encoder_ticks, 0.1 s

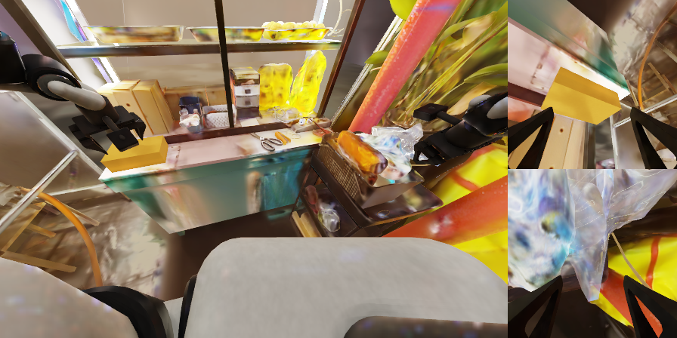R joints -98 91 -87 -111 74 63 3, 373 -446 155, 37 -32 -87, 20 -89 41, 71. L joints -89 87 -76 -93 -20 -39 -68, 413 446 163, 19 23 -95, -77 64 1, 90. Torso joints 403. Base. Camera 63 60 411, 70 0 -71, 0 -100 0
934,3086,1058,787,2891,2764,2081,71,1031,3042,1182,984,1818,1609,1275,90,403,0,0,2048

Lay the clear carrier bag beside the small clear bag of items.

945,3081,1056,796,2887,2748,2081,72,1031,3042,1182,984,1818,1609,1275,89,403,0,0,2048
